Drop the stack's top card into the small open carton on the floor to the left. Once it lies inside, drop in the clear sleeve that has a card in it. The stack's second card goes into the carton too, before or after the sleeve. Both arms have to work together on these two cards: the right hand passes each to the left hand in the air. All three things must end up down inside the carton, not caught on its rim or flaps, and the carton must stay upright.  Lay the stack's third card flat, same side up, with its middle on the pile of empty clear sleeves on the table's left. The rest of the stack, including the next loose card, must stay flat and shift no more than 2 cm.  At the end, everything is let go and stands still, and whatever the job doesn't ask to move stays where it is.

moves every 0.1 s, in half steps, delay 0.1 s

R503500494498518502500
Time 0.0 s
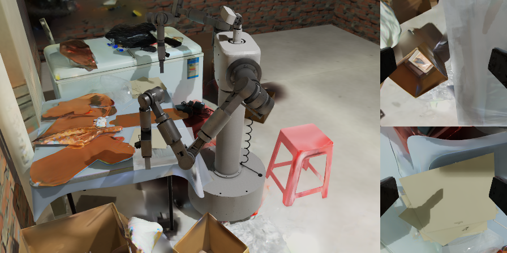C534 R452730752498600499512499401094e473664825 L451750545498600502490498600094e495731524

R503506488496536502500
R506508479494558503487
R509508473491576505487
R509506471491580505486
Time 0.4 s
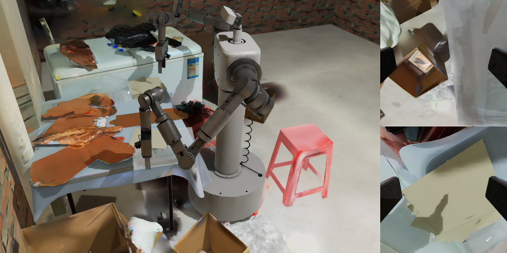C534 R453730748495600496475495403085e473663825 L451750545498600502490498600094e495731524

R507506471491580505489e494476485
R507508471491580505486e492472481
R509506471491580505489
R509508469493580509487
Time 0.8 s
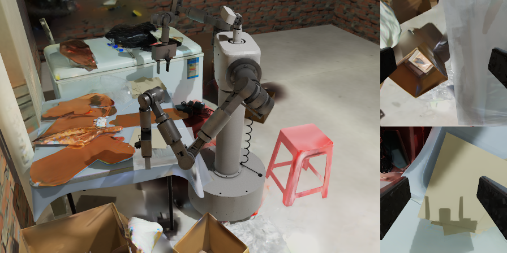C534 R455731742488599495423488438067e471659821 L451750545498600502490498600094e495731524

R508512467493580511489
R508518465496578522487
R510524463501574528489e451450390
R510530459506568537488e460386327
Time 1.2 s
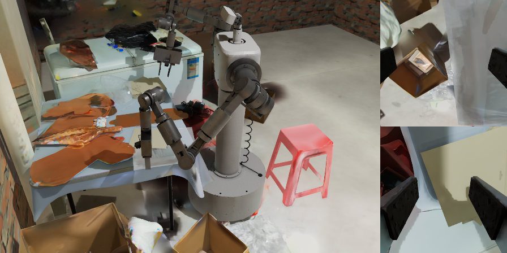C534 R456733735474597503403474497050e464653806 L451750545498600502490498600094e495731524

R512534461511566543491
R508538463517564550489e467460225
R512546461521564549491e484520215
R511554471529558547492
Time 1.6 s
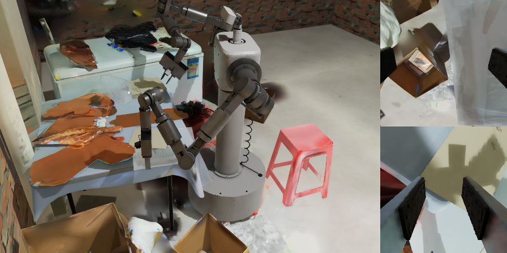C534 R457740727452582531428443541035e457642762 L451750545498600502490498600094e495731524

R510564483532554542494
R511556491527536529495
R509542495520522518500e504614442
R506524499509512507500e494580485
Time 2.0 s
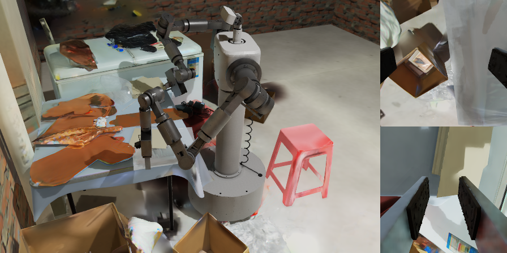C534 R459750724448558563464418545028e459659723 L451750545498600502490498600094e495731524

R506514501
R502506500
R502506500
R500506500
R500504502
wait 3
R490512517
R480524534
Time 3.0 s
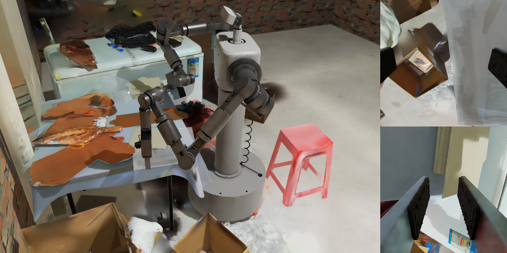C534 R458753725450555566467417545028e458668723 L451750545498600502490498600094e495731523

R476520540e479532550 Le505484468
R472512539e478532558 Le508478459
R485506525
R497500506
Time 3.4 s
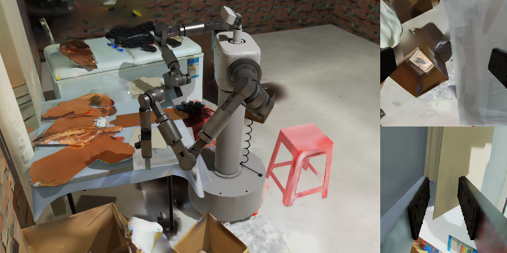C534 R453756732450555567468417545028e454672731 L451750545498600502490498600094e496729519

R500484498506498503489
R502470496511498507489
R502460498511500509491e503514486 Le508478465
R500454502511500509493e500514496 Le508476461
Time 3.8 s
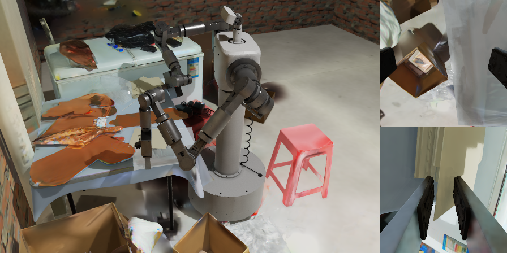C534 R454752732448550569470414540017e455672730 L451750545498600502490498600094e496729519

R498452504511500507494
R493448505511500507495
R491444511511500507490
R488442515509500509491 Le508474465
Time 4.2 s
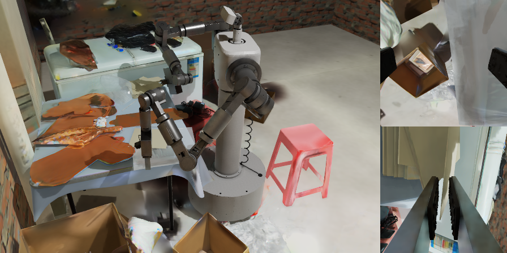C534 R453743733446542573475409534009e455672728 L451750545498600502490498600094e497726515

R497422506502490502500 Le508472463
R508402497496480496500
R500386478494472495500
R490378461494464497500
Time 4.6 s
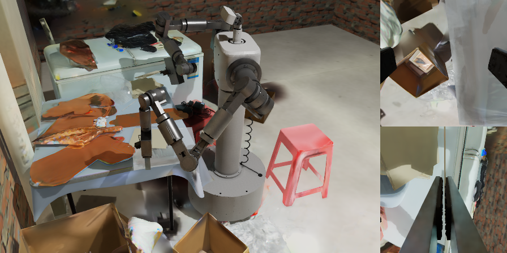C534 R453723733438540567472408529001e457656730 L451750545498600502490498600094e497723511

R464412426498458502500e543384497 L492480515510496501495e498474480
R441450395501454506500e540418482 L485458529520492502495e492470485
R434466380499450508500 L473430545534486502487
R436472383499452508500 L467412563544482503488
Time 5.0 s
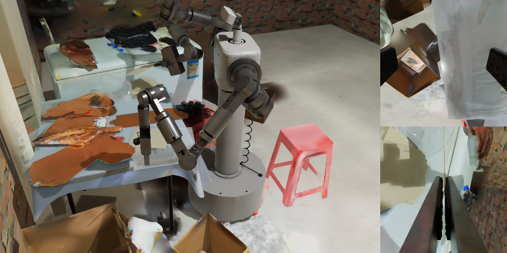C534 R444707716419540543465408519001e464636730 L448744549496599512486487598086e496720510

R441478377495450510500 L462400570550482505484
R447482374489448509500e498486522 L460398570552480506487
R457486371485444506500e486498539 L458402576554478504485
R464492367481444506500 L457406580556478504488
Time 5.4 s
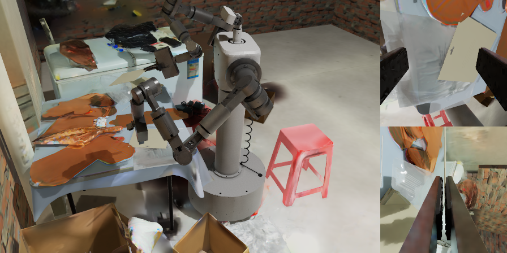C534 R432703688407536506465407509001e466631733 L440724564488588547473452583065e492717515

R470496368475444505500 L452414587562478505488
R476500367474440503500 L450422591566476505490
R479500375474442503500 L450434589566474505490
R481500379474446503500e460564576 L452442587564474505493
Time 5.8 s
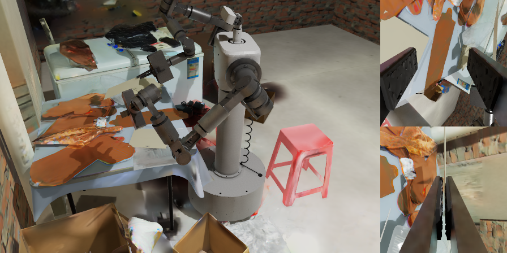C534 R426702658414529459464407511001e461634744 L429706583474557578463419546047e491725526

R488500408482460502500e468560557 L463458566548482503495
R490504443488474501500 L475472546532488501500
R495502471494486499500 L490486521516494500500
R498502496 L499496508
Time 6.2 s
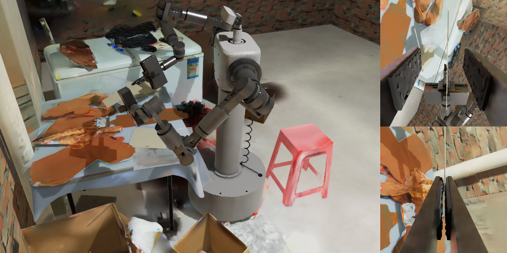C534 R424702641428522434462408512001e455643755 L422698595462529588461409514041e494737540

Le497498506
L500496500
L500496500
L502496500
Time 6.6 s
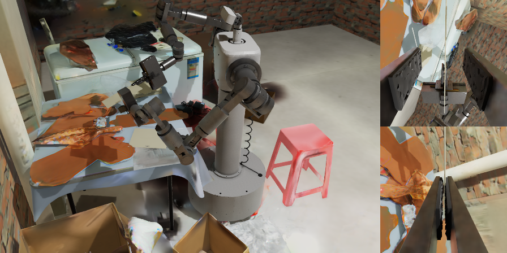C534 R423703640429522433461409512001e455644756 L422698595462528588461409512041e494738542

hold
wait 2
L489504523500500502488
L479510546500500502488
L479510548500500500487
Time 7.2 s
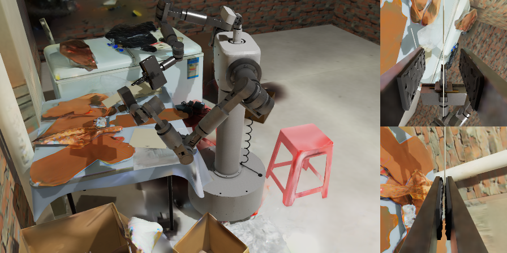C534 R423703641429522433461409512001e455644756 L421698598461528588462408512032e493738543

L481510542500502500490
L489506525500502502476
L499502506500500500478
hold
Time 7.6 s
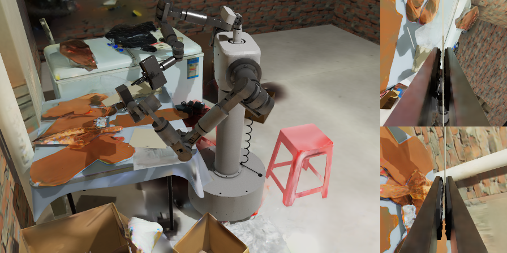C534 R423702641429521433461409513001e455644756 L417700606462528588462408513003e492739549

hold
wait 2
R500500500500500500526
R500500500500500500526
R500500500498500500512
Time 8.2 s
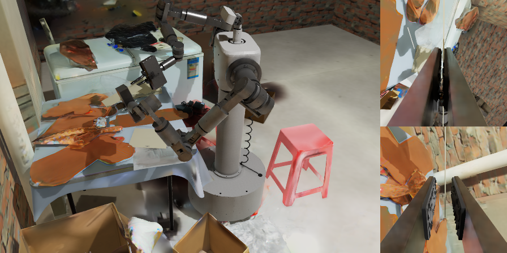C534 R423702641429521433461409512021e455644756 L418700606462528588462408513001e492739549

hold
Re503492494
Re505490494
R520492516 L511492475
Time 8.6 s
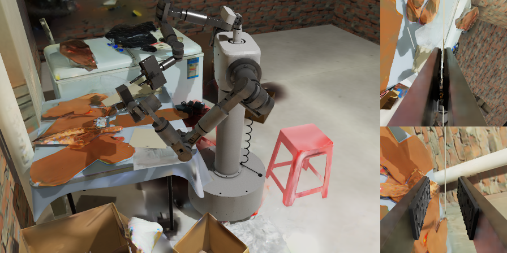C534 R423703641428521434461409512027e455643756 L418700606462528588462408513001e493739548

R540488536 L521484450
R540496573511500495500 L539488420498500504499
R534506600521502488500 L553494403493502505499
R506518617532504481494 L562506394489506507499
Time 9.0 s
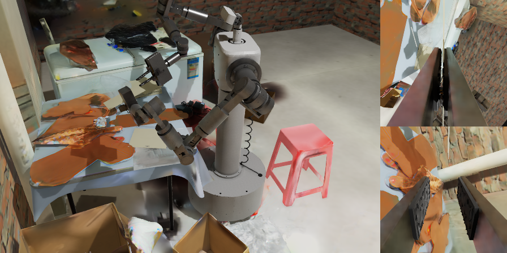C534 R431702652430527435458409507027e459636762 L424697593462528588464408514001e495738540

R485534625541502478494e563408603 L570516393485506508499e530494429
R476534630541504476494e572414596 L572518391485506508499e534496431
R476538630541506474495 L574518389485508508499
R470536628539504474494 L574520389485506506499
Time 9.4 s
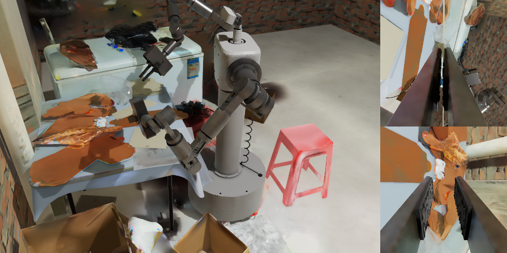C534 R429711679436558449444420480020e471618781 L439700570465535587471408525001e502737524

R468540629539504472495 L572522391485506506499
R460538628537504472494e530484539 L576528393485504506499
R457536624531506469495e494530558 L580532396485504506499
R453542622530506465495 L581542402485502504499
